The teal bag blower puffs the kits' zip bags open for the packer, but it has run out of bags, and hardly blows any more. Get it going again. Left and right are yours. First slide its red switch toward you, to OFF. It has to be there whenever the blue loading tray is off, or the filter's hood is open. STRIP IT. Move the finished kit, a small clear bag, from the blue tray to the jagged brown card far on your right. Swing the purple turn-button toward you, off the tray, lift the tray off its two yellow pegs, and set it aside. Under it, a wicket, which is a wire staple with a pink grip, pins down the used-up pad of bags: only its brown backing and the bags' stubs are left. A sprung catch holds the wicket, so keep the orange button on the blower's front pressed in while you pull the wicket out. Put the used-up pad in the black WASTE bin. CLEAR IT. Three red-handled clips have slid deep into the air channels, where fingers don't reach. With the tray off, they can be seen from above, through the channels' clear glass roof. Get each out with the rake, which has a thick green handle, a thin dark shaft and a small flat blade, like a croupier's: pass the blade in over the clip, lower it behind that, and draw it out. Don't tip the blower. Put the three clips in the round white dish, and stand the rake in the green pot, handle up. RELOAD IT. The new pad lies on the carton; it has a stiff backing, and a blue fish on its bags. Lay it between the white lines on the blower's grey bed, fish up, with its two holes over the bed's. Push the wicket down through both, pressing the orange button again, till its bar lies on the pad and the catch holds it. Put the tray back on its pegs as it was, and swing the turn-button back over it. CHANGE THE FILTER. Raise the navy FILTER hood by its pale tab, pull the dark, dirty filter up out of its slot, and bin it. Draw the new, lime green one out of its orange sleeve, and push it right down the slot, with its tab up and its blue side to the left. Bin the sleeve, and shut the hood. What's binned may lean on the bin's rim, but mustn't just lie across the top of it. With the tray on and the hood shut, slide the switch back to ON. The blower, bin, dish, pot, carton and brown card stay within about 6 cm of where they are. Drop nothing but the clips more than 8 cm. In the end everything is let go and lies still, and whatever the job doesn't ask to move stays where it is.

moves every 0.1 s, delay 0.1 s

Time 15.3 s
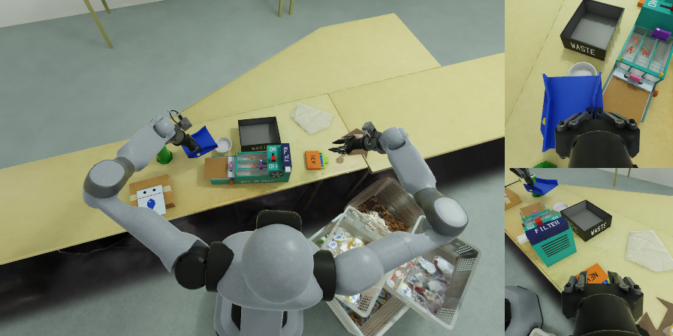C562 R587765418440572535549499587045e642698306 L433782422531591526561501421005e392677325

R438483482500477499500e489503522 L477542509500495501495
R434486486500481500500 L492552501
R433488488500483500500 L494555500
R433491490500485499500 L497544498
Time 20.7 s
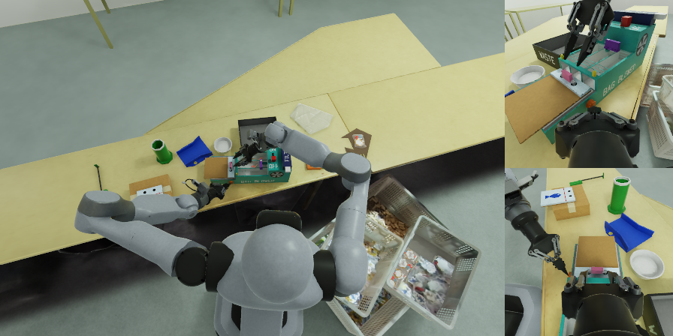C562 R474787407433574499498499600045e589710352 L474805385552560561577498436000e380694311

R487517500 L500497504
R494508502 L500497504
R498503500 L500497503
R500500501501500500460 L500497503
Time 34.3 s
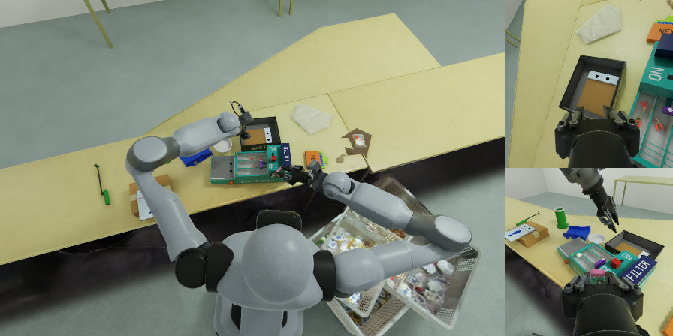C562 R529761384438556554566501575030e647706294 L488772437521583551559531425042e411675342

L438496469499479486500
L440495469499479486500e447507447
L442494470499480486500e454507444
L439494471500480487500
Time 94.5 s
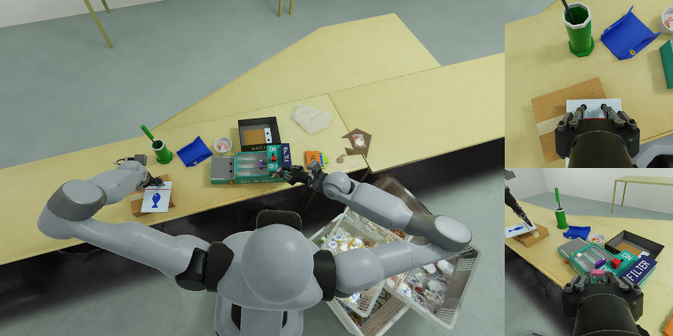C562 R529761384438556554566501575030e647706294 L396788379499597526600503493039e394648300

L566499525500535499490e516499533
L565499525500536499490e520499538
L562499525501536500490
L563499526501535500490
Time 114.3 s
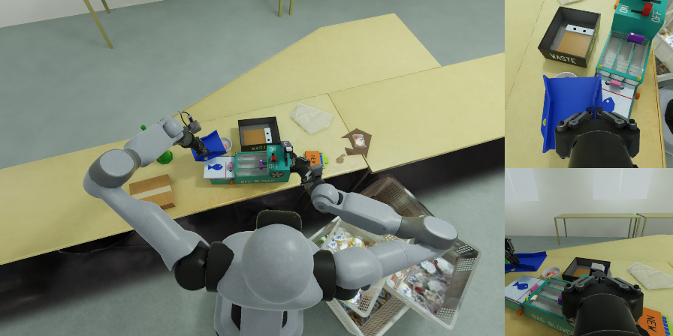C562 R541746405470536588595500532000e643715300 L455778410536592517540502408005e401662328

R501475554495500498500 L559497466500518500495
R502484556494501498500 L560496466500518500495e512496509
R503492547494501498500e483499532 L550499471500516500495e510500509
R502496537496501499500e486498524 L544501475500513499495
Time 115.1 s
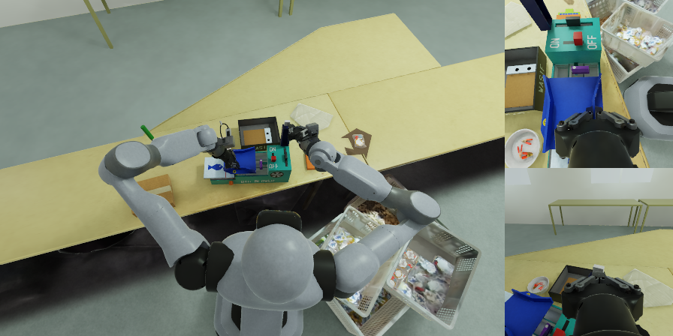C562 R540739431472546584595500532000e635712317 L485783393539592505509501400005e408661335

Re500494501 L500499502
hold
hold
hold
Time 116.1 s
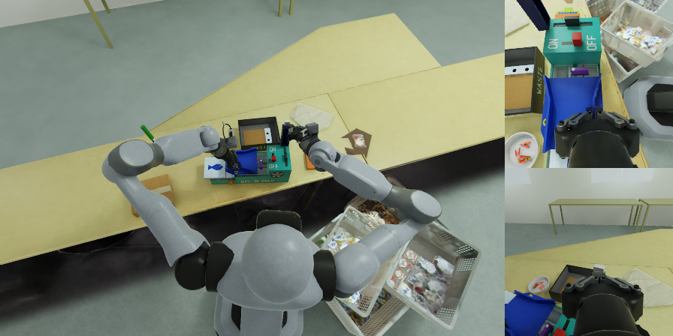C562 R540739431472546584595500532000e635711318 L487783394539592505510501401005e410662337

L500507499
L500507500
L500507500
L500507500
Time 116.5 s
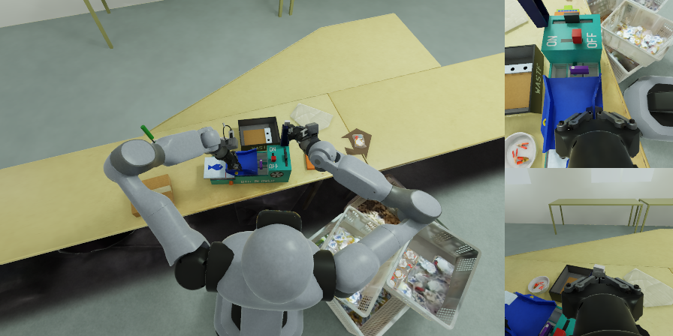C562 R540739431472546584595500532000e635711318 L487786394539592505510501401005e411663338

L500507499
L500506499
L499503500
hold
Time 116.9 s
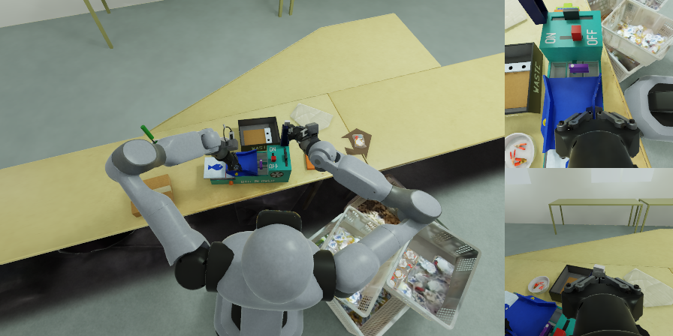C562 R540739431472546584595500532000e636711317 L487787394539592505510501401005e411664339

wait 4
R505500492498494499540 L500501499500500500517
R511500485497488498540 L500501499500500500517
R525498476496481495540 L500501499500500500514
R530500467494474494526
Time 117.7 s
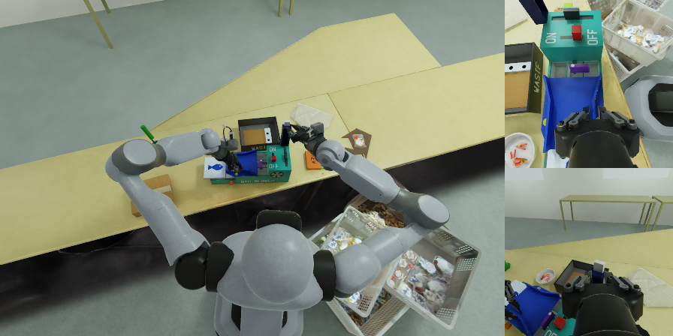C562 R542739426461550577589500546033e639708312 L487787394539592505510501401019e411664338

R543503469492472492514e516471466 L495490499
R547509470491469489506e507470482 L491480499
R558519479489468484500e499471503 L499475504
R568528486488468480500e491473521 L509477505
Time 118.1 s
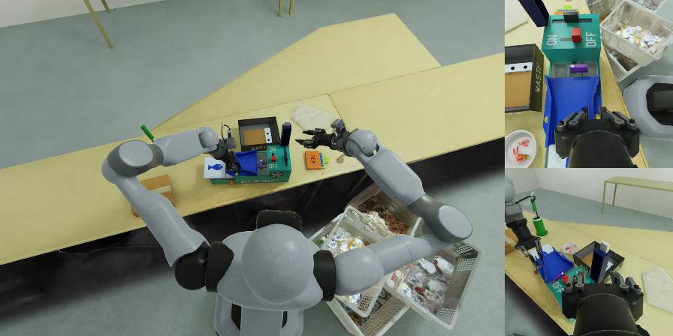C562 R556741414439563549560496580053e643698304 L485782394539592505510501401021e411662337

R574539499488471476500e482475538 L529485506500501500479
R577545510489475473500e474477549 L543491509501501499479
R571544519491480475500e468483552 L550496508501501499488e525506520
R559540522493484478500 L550498508
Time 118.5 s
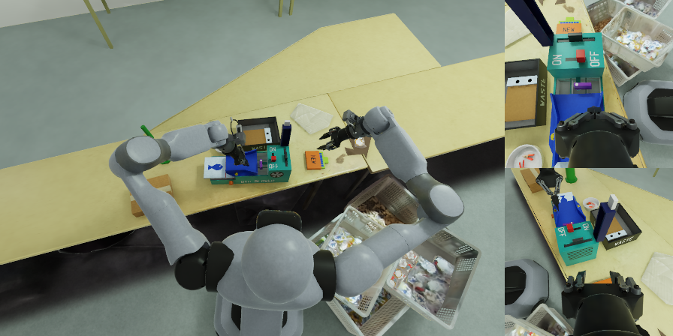C562 R577755415449584520527493596053e637692315 L497778396539592505509501400000e416660340

R551545519494486481500 L544503507
R544551516494487483500 L534510506
R533558511495491487500 L519518503
R521560508497495491500 L512521501
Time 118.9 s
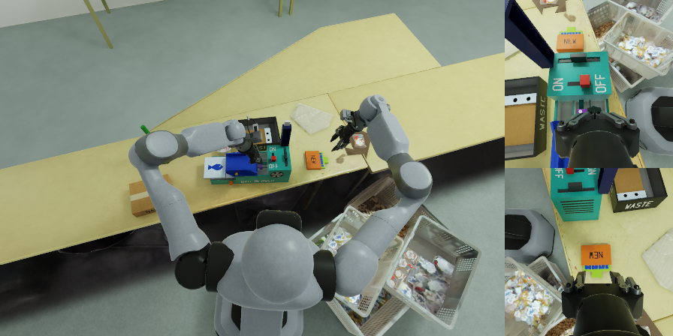C562 R595774423470595504503497600053e623692332 L512781399539592505509502400000e425664347

R511549503498498495500 L497514500
R503537500 L487505500
R501518501e495501504 L478501506
R501507499e496494503 L474501510
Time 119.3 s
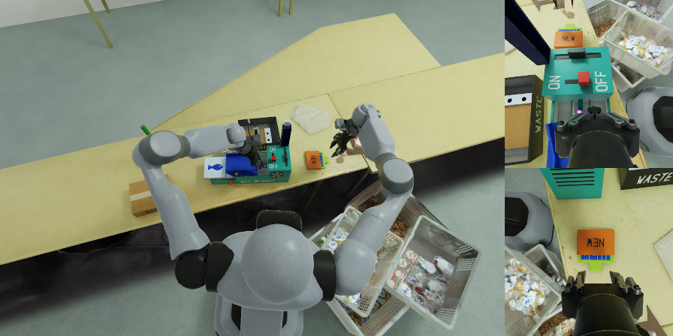C562 R598793424476597501500499600053e617699338 L510786399540592504508501400000e426667349

R502499501 L479500516
L486499519
R498501501 L494499513
R498501501 L497500506
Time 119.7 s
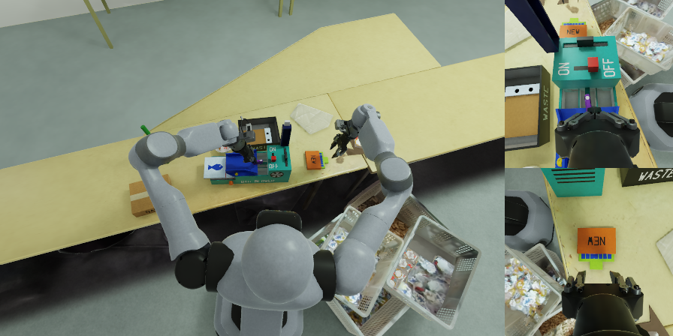C562 R599792424477597501500499600053e617698338 L504786404540592504509501400000e424667348

L499491500
L499481498
L507468497500499498500e490489490
Re498493502 L516461496500499496500e491489490
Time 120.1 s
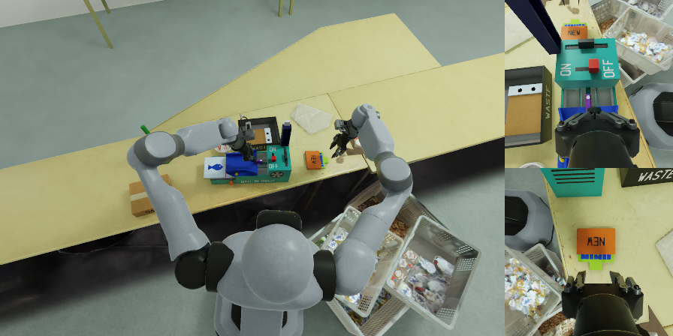C562 R599792424477597501500499600053e616697338 L505780403540592504510501400000e423665347

Re497492502 L535464501501500493540
R503499500 L547471505501501491540
L551478507501500490540
L550482509500500490523
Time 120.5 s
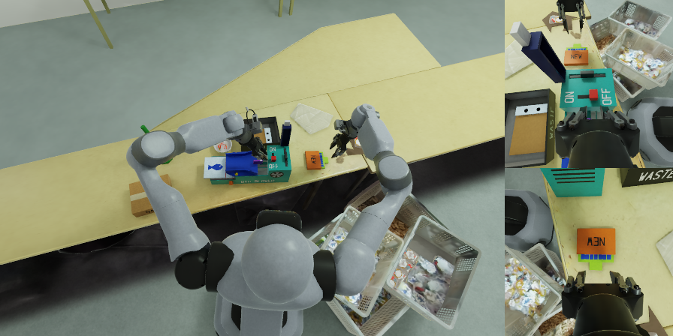C562 R598792424477597501500499600053e616696339 L521768405550586506510501400040e425664347

L539487507500500493511
L528490506500500495500
Re497493501 L513494503
Re497493501 L505498501e498505501
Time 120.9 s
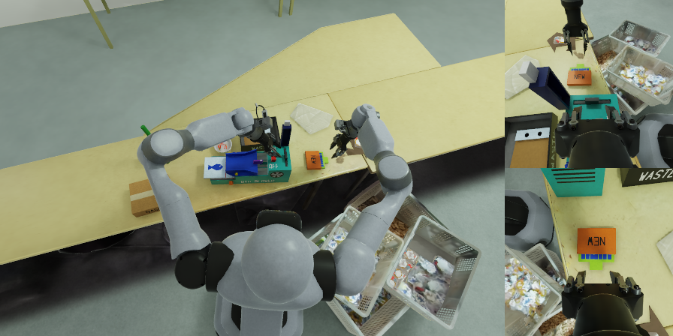C562 R599792424476597501500499600053e616696339 L532765407556583505509500400051e429666350

hold
hold
L499498501
L499498501
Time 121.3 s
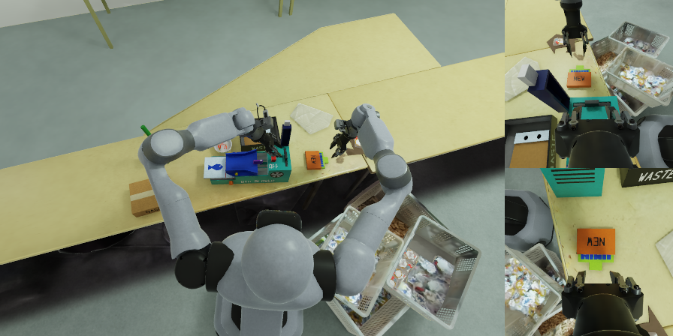C562 R599792424477597501500499600053e615695339 L533765407557582505509500400051e429667350

hold
hold
hold
hold
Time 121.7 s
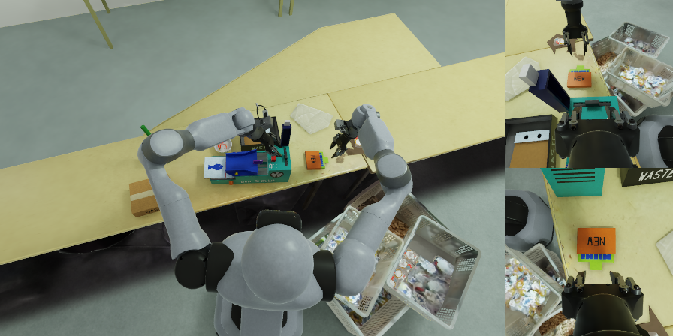C562 R599792424477597501500499600053e615695339 L533764407557582505509500400051e430668351

R498509499 L506511501
R496519498 L513522502
R494531495 L518529499
R493537495 L519527498
R495532496 L512516499
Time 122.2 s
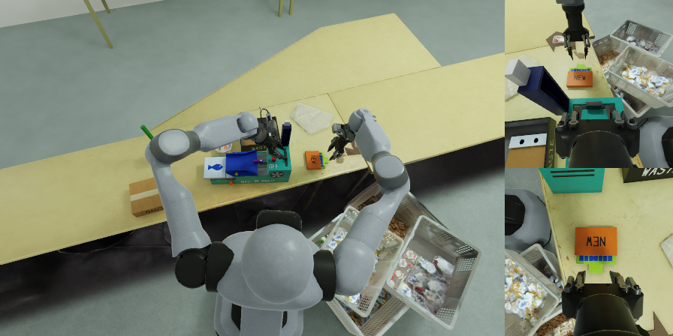C562 R597800424476597502500498600053e614698340 L538772408556582506510500400051e433671353

R496525497 L505506498
R498513499 L501500500500500500460
R499505499 L501501499500500500460
L501501499500500500460
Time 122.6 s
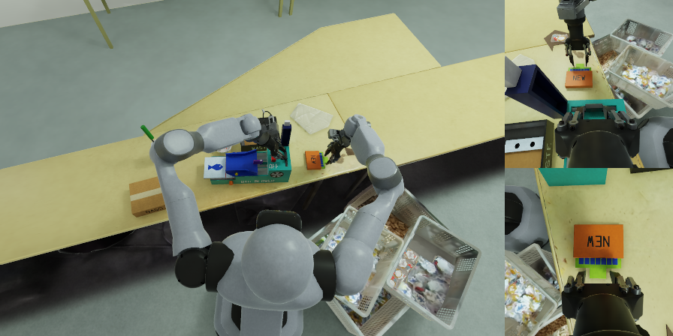C562 R596808423477597501500499600053e612702341 L539775408556582505510500400038e435673355

L501501499500500500465
L501501499500500500465
R500501499 L501500499500500500465
R500501499500500500460
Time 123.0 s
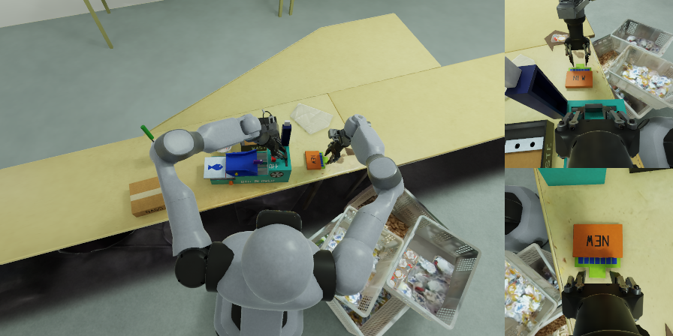C562 R596808424477597502500498600053e612703341 L539775408556582506510500400036e435673355

R500501499500500500460
R500501499500500500460
R501500500500500500465
R501500500500500500465
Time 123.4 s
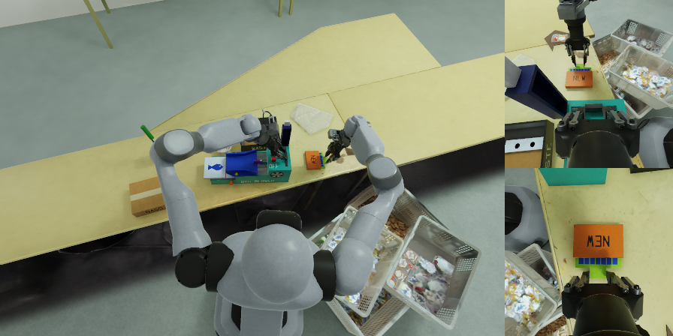C562 R596809423477597501500498600035e612703341 L539775408556582506510500400036e435673355

R501500500500500500465
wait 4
L502490500
L503480500
L503464501
L503453501
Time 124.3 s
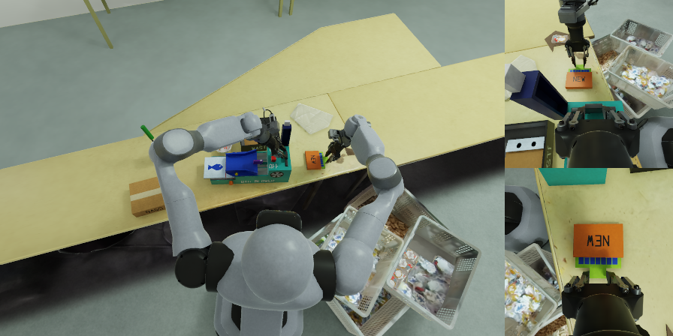C562 R596809423476597501500498600035e612703341 L540769407555583505510500401036e435669353

L502446501
L502446501
L499449502
L496453503
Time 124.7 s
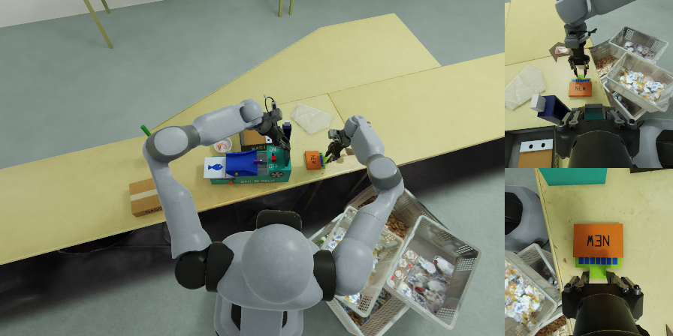C562 R596809423476597501500498600035e612703341 L541749406556583504509499400036e433661349

L478468510
L462481513
L444494518
L436498520501498499490e467501485
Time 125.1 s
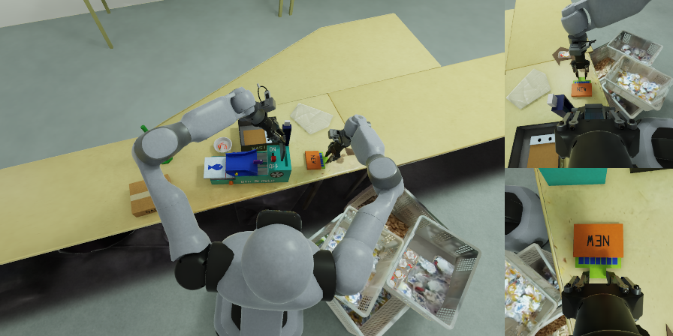C562 R596809423476597501500498600035e612703341 L531740408557582504508500400036e427657345

L441506533502490495490
L450511544504484492490
L469521552505479487490
L484527559505474484490
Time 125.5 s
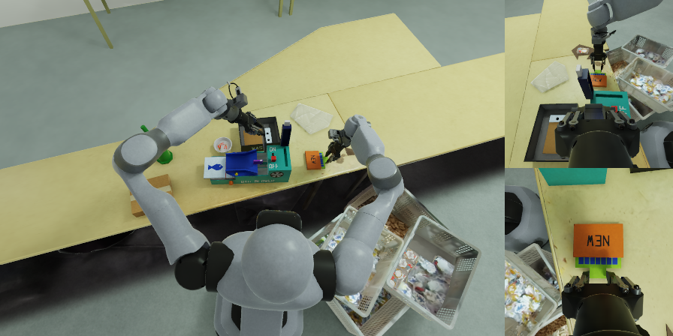C562 R596809423476597501500498600035e612703341 L510742425564574522529504404036e414664340

L494532558505472483490
L498530559506472482490
L499535552505476484490
L497540547505478486490
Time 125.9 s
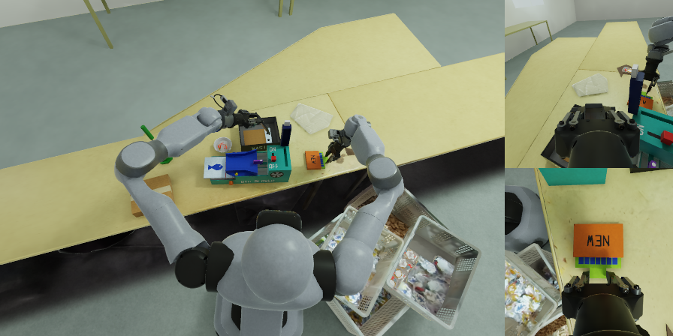C562 R596809423476597501500498600035e612703341 L509754450565553554564501423036e409680344

L497544531503486492490e508542513
L497548513500493497490e508536510
L496543508500496499490
L496541504
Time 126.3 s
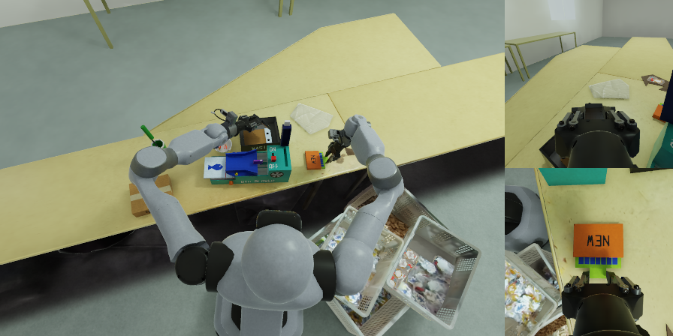C562 R596809423476597501500498600035e612703341 L510771457561546564574497432036e413694349

L495536503
L494534502
L495520502
L494509502
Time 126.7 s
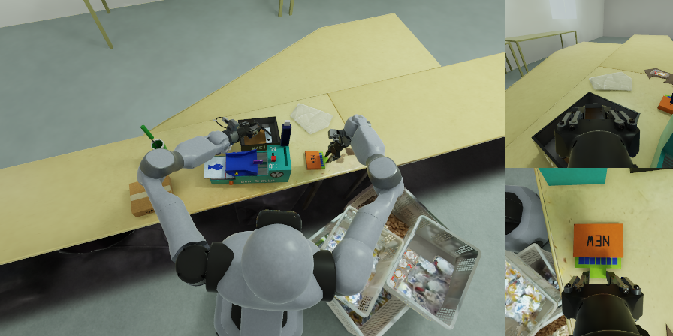C562 R596809423476597501500498600035e612703341 L510783457561547564574497433036e415700351

L495501503501500500514
L496501502501500500513
L495502502500499501511
L495502502
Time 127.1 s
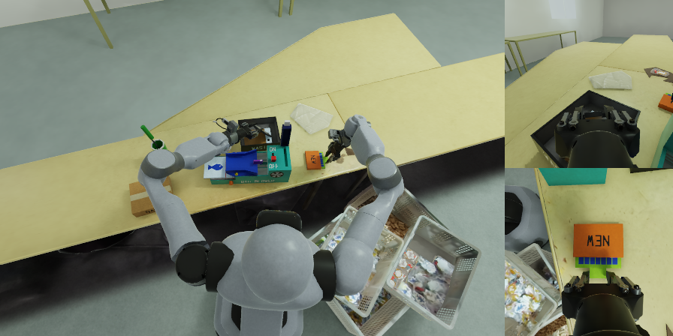C562 R596809423476597501500498600035e612703341 L509783458561546565574497433047e416701351

L497501501
L497500501
L498500501
hold
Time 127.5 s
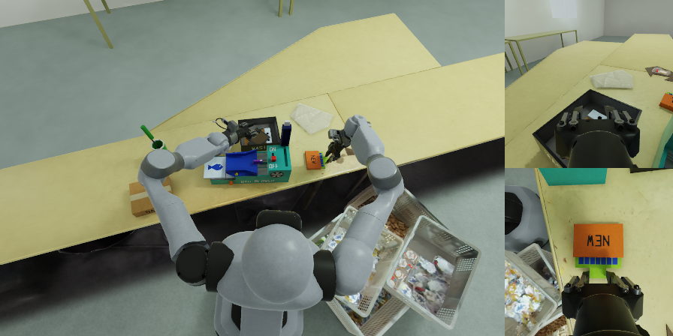C562 R596809423476597501500498600035e612702341 L509783458561546565574497433047e416701351

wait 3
R500493500
R500485500
R499480501
R499480501
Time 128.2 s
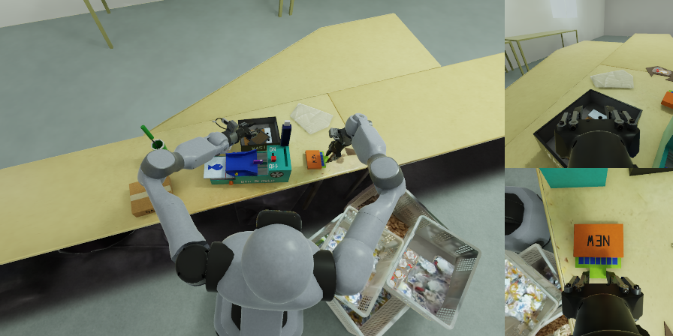C562 R596804423476597501500499600035e613700341 L508783458560547565574497433047e415701351

R499488500
R500495501
hold
hold
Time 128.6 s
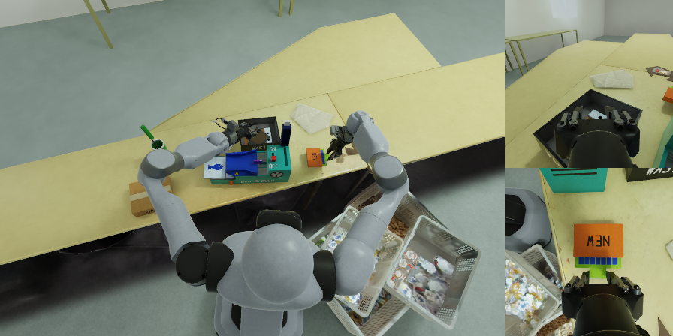C562 R596801423476597501499499600035e615697340 L508783458560547565574497433047e414700350

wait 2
R499489500 L497489497
R499478500 L494478495
R497459498 L490459489502501500500
R494448495501501501490 L488449483503502501500
R485441489501501502490 L489448469511504506500
